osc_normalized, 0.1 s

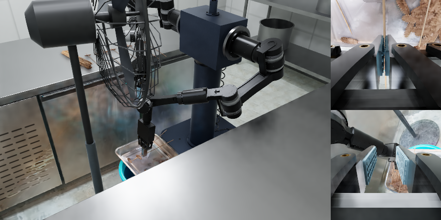R 417 -30 742, 40 68 -61, 31 -73 -61, 28. L 470 70 443, 9 -4 -99, -11 99 -5, 1. Camera 1024 1099 1522, -46 -69 -56, -83 56 0

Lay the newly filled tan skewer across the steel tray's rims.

[0.000, 0.000, 0.000, 0.000, 0.000, 0.000, 0.31, 0.003, 0.004, -0.033, 0.001, 0.004, -0.016, 1.00]
